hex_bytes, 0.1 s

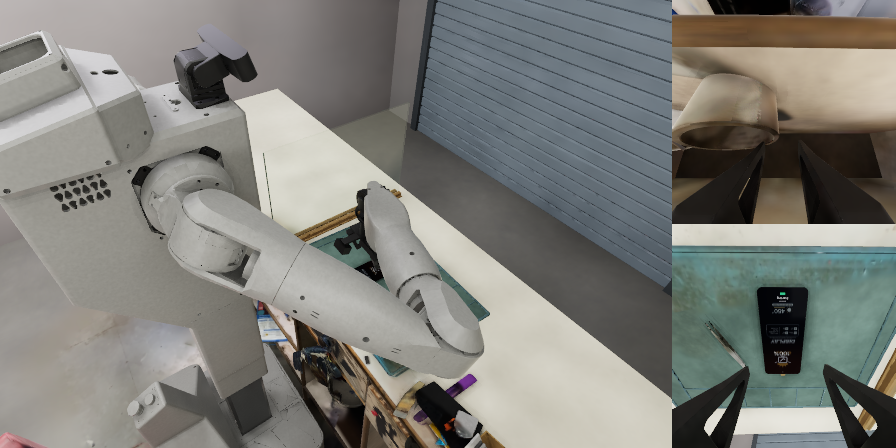R 92 880 809, -1 100 0, -53 0 85, 88. L -400 1144 1330, 60 69 41, -56 0 83, 39. Camera 1214, 0 68 73, 100 0 0

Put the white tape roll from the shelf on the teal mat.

7EB7FD7E57FE7F280500281480683E7F88018008DE
